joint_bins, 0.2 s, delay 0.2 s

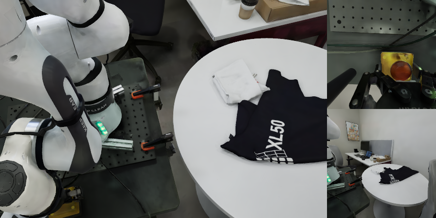R joints -84 6 -30 -168 -8 162 -18, 247 -126 148, -21 -1 -98, -4 100 0, 75. Camera 528 87 920, -55 13 -82, 23 97 0

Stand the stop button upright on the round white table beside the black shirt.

129 109 136 127 123 110 142 101
